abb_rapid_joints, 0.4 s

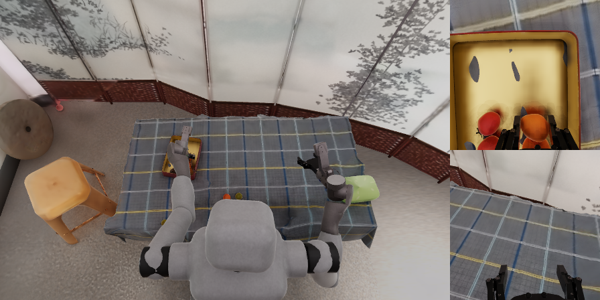R joints -7 21 22 -116 -4 52 41, 471 -354 259, 80 17 -57, 23 -97 4, 70. L joints -43 -7 -20 -40 50 56 -32, 600 228 34, 34 -6 -94, -17 -99 0, 37. Camera -103 32 1397, 48 -1 -88, -2 -100 -1
T_ROB_R: MoveAbsJ [-7.0,21.5,22.3,-116.5,-4.4,51.7,41.4], vmax, fine, tool0;
T_ROB_R: g_MoveTo 70.2;
T_ROB_L: MoveAbsJ [-42.8,-7.5,-19.8,-40.2,50.0,56.3,-32.0], vmax, fine, tool0;
T_ROB_L: g_MoveTo 36.9;

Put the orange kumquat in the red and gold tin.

T_ROB_L: MoveAbsJ [-43.7,-7.2,-20.9,-37.6,49.3,54.9,-30.0], vmax, fine, tool0;
T_ROB_L: g_MoveTo 52.3;
